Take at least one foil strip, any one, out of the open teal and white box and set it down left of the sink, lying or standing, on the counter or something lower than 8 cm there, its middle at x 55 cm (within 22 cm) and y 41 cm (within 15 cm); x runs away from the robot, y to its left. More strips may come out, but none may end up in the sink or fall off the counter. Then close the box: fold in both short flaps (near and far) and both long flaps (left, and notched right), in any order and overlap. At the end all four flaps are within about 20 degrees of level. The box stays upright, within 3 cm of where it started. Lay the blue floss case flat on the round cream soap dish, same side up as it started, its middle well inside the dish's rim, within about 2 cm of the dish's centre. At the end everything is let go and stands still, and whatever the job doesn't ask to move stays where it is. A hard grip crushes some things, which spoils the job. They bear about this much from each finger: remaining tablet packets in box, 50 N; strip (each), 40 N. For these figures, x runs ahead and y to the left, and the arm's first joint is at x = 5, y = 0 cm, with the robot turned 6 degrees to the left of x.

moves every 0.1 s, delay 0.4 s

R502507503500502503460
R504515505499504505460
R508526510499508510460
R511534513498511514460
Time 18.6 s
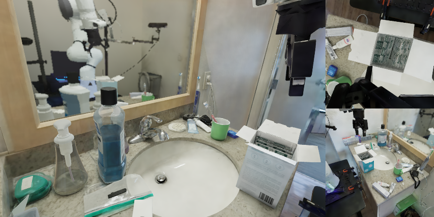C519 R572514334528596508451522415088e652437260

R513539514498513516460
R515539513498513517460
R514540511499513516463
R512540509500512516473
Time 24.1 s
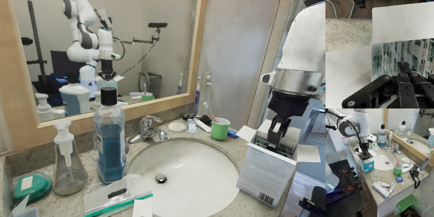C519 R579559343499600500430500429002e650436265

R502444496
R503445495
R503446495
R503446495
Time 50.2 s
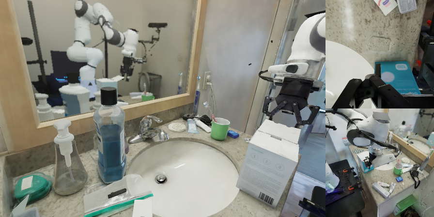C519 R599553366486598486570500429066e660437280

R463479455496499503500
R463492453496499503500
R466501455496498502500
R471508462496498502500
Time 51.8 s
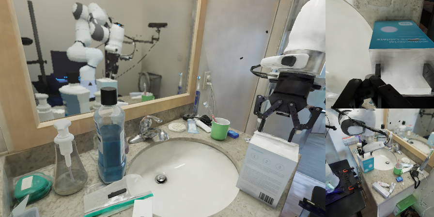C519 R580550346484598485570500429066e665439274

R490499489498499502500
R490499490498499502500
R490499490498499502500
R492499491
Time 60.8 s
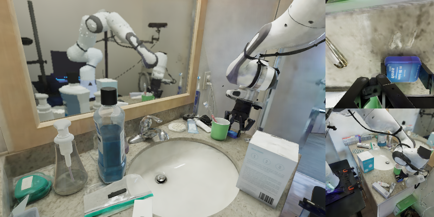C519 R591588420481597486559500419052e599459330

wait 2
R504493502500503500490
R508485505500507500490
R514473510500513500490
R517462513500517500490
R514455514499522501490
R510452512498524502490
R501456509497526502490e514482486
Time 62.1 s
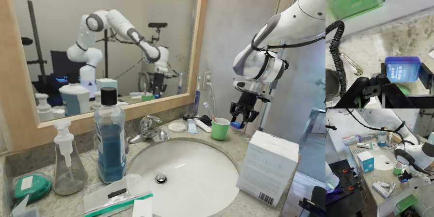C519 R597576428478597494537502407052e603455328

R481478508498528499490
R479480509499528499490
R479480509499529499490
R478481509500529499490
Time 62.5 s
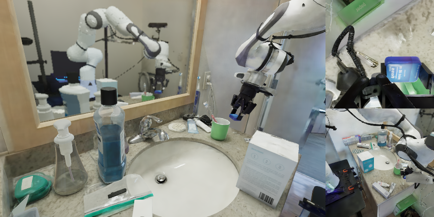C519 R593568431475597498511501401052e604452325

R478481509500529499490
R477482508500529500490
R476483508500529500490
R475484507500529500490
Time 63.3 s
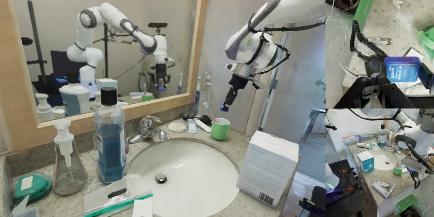C519 R579560437478597510457500410052e599451319

R470496504500528497490
R468498502500528496490
R467499502500528495490
R464501500500528495490
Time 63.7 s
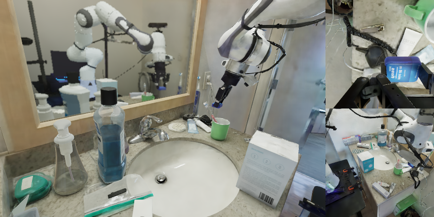C519 R569557437479597515434497424052e595452316

R463503500501528495490
R462504499501527495490
R462504499501527495490
R462503500501527495490
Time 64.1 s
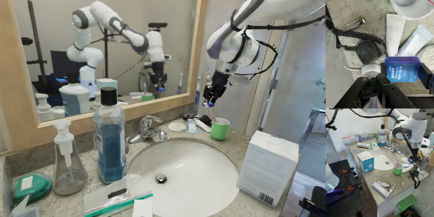C519 R557557436483597518417495445052e589454313

R462502500501528494490
R462503498501528494490
R461503497500527494490e472529494
R464510497500526494490e474531497
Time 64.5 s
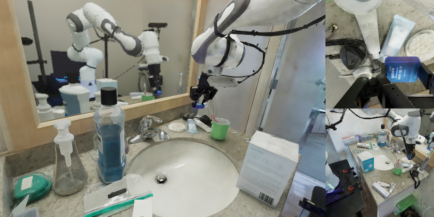C519 R543559433488597521405495468052e580459310

R468516498500526495490
R478527499500522495490
R487533501500518495490
R494527501500513496490
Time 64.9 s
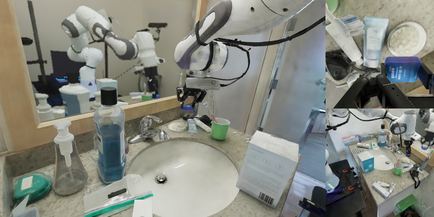C519 R530562431495597523400496494052e572467307

R497524502499509497490
R497519503499507498490
R497516503500506499490
R497514503500506500490
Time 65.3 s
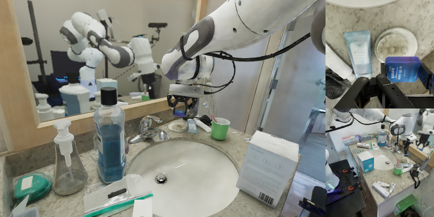C519 R525572430502597524401499512052e567475307

R496509503500505500490
R495506504501504500490
R494505504501504500490
R494505504501503501490
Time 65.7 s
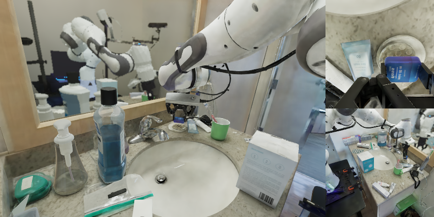C519 R525579430505597523402501517052e565479308

R494505504501503501490
R495505505501503500490
R495505505501503500490
R495502505501503500490
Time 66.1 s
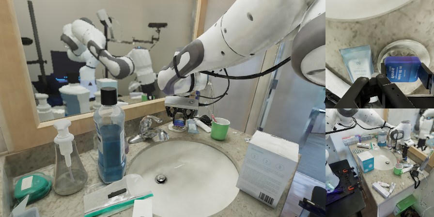C519 R525582429505597522402501520052e564481309

R495499505502503500490
R495497505
R495497504e502499503
R495497504e502499503
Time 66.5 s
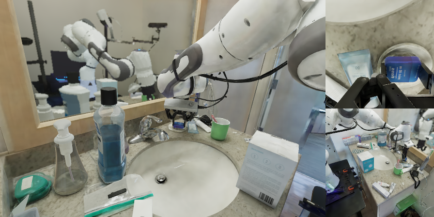C519 R526585429506597522402501521052e564483309

R496497503
R497497502
R499497501
R500497501
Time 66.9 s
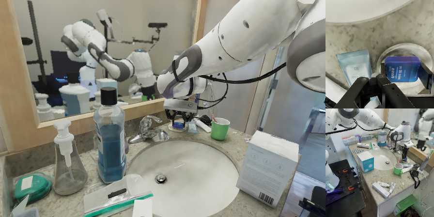C519 R525585430505597523402500522052e564483310

R501498500
R501498500
hold
hold
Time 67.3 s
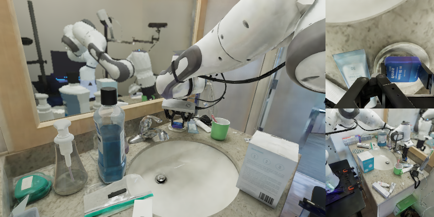C519 R524584431506597524403500523052e564483310

R500499498
R499499498
R499499498
hold
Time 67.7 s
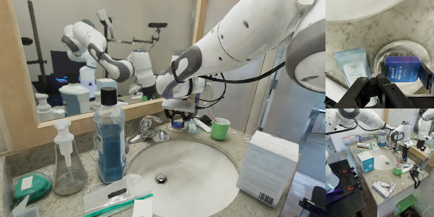C519 R524584431506597524403501523052e564483310

hold
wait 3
R502501499
R502501499499500500520
R502500499499500500520
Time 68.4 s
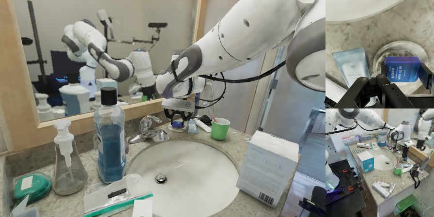C519 R524584431506597524403500523052e564483310

R501500499499500500520
R501500499499500500513
hold
hold
hold
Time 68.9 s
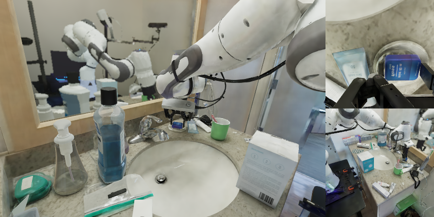C519 R524584431506597524403500523067e564483311

hold
hold
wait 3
R500493500
R500487500
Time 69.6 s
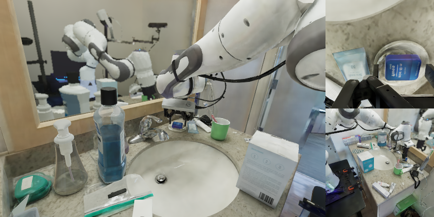C519 R524584431506597523403500523072e564483311

R500476500
R500468500
R501462500
R500459500
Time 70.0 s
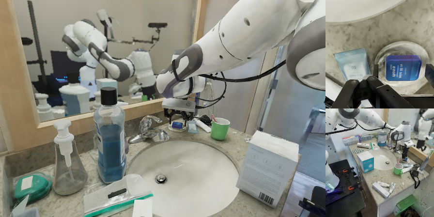C519 R524583430506597523403500523072e565482311

R499465499
R498471499
R498483499
R499492499
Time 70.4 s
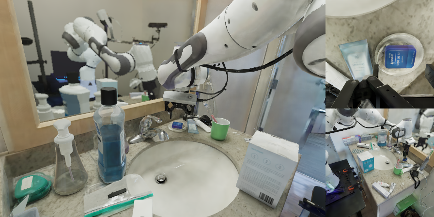C519 R525574431505597522403500523072e566478310

R499497500
hold
hold
hold
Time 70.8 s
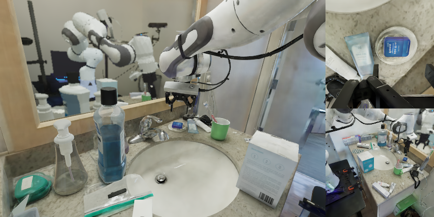C519 R524567430504598521403499523072e568474309

hold
R500501502
R501503502
R501504502
R500503502
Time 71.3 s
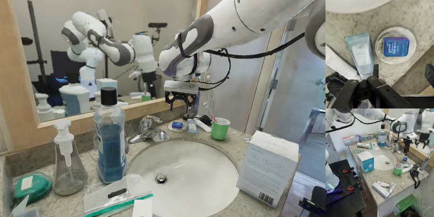C519 R524566430505598522402500522072e568474309

R499501502
R498499502
R498498502
R497498502
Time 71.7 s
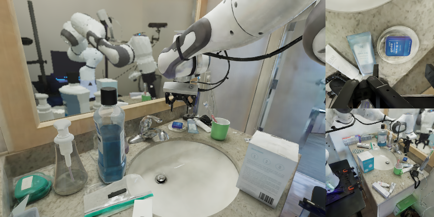C519 R525567430507597523403501523072e567475308

done
